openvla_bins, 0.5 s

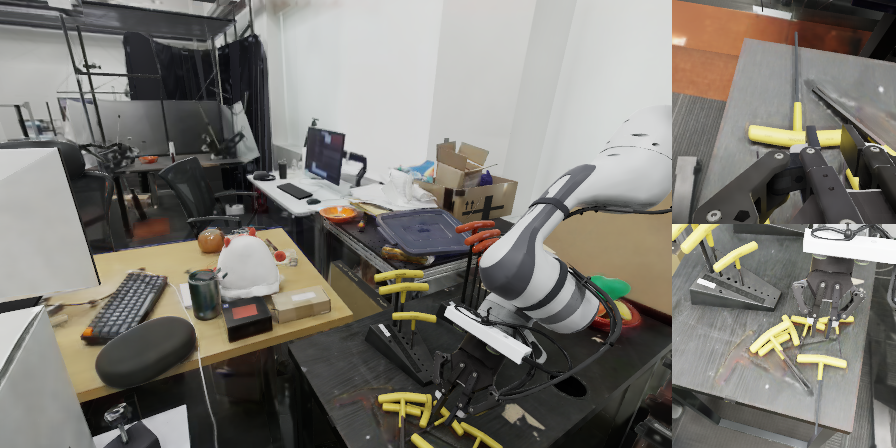R 196 344 591, -57 82 -8, -61 -35 72, 23. Camera 618, 1 -93 -36

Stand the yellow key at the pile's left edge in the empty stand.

128 128 128 127 128 128 62
